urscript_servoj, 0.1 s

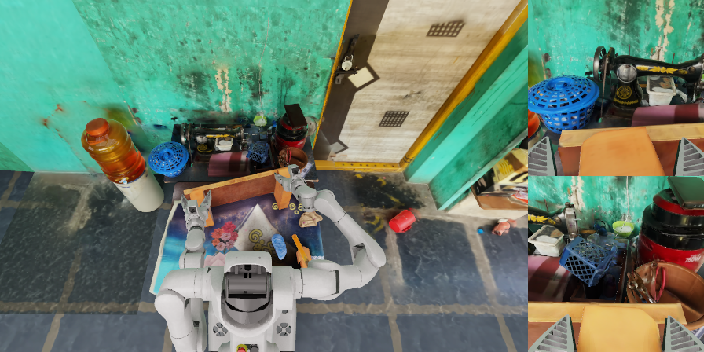R joints -31 -57 -21 -130 95 -51 -50, 596 -164 257, 75 20 -63, 27 -96 1, 89. L joints 88 -4 2 -158 -1 54 11, 470 272 251, 90 16 -41, 18 -98 0, 118. Camera -163 -19 1507, 51 -3 -86, -1 -100 3
servoj([-0.5468, -0.9866, -0.3683, -2.2635, 1.6606, -0.8888, -0.8662]) # right
rq_move(66) # right
servoj([1.5295, -0.0677, 0.0339, -2.7613, -0.0091, 0.9472, 0.1960]) # left
rq_move(3) # left

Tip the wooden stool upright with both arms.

servoj([-0.6806, -1.0411, -0.3135, -2.3353, 1.5819, -0.8006, -0.7986]) # right
rq_move(151) # right
servoj([1.5773, -0.0634, 0.0448, -2.7748, -0.0058, 0.9235, 0.2023]) # left
